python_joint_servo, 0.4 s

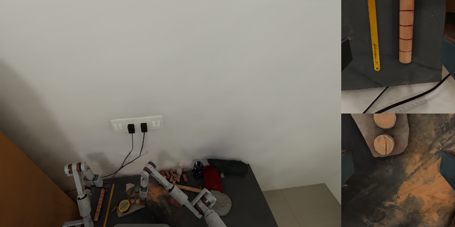R joints 148 -107 -136 -70 39 114 -29, 375 79 77, -1 10 -99, 100 -2 -1, 77. L joints 53 88 81 106 6 -143 13, 399 351 113, 0 0 -100, -1 100 0, 78. Camera -46 -63 1275, 70 -2 -72, 0 -100 2
right.servo_j([2.578, -1.862, -2.371, -1.227, 0.673, 1.995, -0.504])
right.gripper.move(0.077)
left.servo_j([0.922, 1.534, 1.418, 1.850, 0.099, -2.492, 0.222])
left.gripper.move(0.078)

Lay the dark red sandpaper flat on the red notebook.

right.servo_j([2.260, -1.596, -2.111, -1.573, 0.414, 2.131, -0.367])
right.gripper.move(0.078)
left.servo_j([0.924, 1.538, 1.421, 1.849, 0.099, -2.491, 0.221])
